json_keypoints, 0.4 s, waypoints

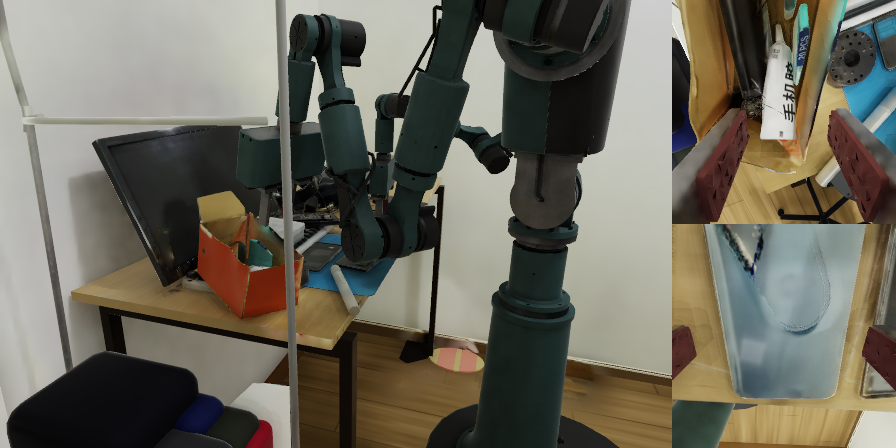R 402 -136 30, 0 0 -100, 26 -96 0, 85. L 363 369 164, 26 -6 -96, -20 -98 0, 38. Camera -93 964 381, 48 -83 -30, -87 -50 0
{"right": {"points": [401.5, -136.0, 150.4, 388.1, -85.1, 30.4, 415.6, -186.5, 30.3]}, "left": {"points": [331.9, 376.1, 279.3, 357.1, 340.9, 163.7, 369.0, 398.0, 163.6]}}

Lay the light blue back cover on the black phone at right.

{"right": {"points": [404.4, -137.9, 127.6, 389.4, -86.7, 7.7, 418.2, -188.7, 7.4]}, "left": {"points": [332.0, 376.1, 279.5, 357.3, 341.2, 163.9, 369.0, 397.7, 163.8]}}
